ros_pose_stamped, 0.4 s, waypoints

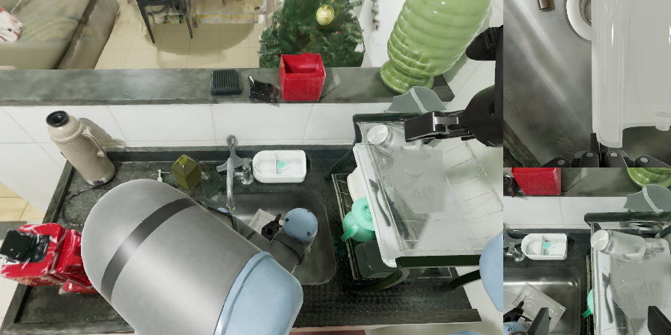R 373 -339 547, 49 -2 -87, -1 -100 2, 88. L 315 -170 -3, -2 -6 -100, 84 -53 1, 4. Camera 83 -30 901, 55 -2 -84, -3 -100 1
right_pose: {position: {x: 0.3733, y: -0.3388, z: 0.5466}, orientation: {x: 0.968, y: 0.000, z: 0.251, w: 0.010}}
right_gripper: {position: 0.0876}
left_pose: {position: {x: 0.3150, y: -0.1699, z: -0.0030}, orientation: {x: 0.876, y: 0.482, z: -0.024, w: 0.019}}
left_gripper: {position: 0.0037}

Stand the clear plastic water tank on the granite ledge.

left_pose: {position: {x: 0.3285, y: -0.1617, z: 0.1565}, orientation: {x: 0.908, y: 0.390, z: 0.099, w: 0.113}}
left_gripper: {position: 0.0001}
